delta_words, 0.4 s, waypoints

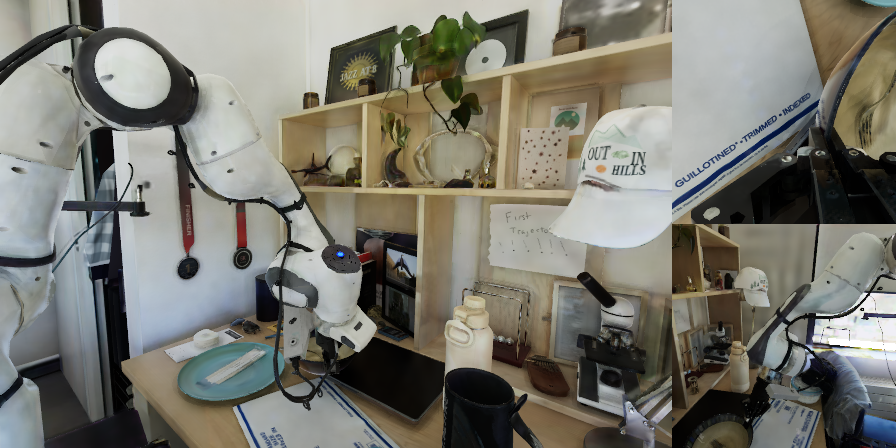R -18 423 727, -9 86 50, -13 -50 85, 6. Camera 497, 0 12 99, 100 0 0

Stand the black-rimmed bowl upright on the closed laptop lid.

R right 48 down 2 away 1 tipright 1 close 6
